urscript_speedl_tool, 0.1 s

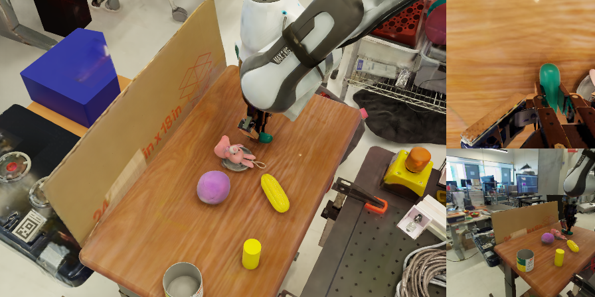R 74 774 660, 0 100 -1, -51 -1 -86, 19. Camera 797, 0 78 63, 100 0 0

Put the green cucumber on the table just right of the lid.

speedl(in_tool([0.004, -0.004, 0.003, -0.03, -0.01, 0.04]), a=5)
rq_move(148)
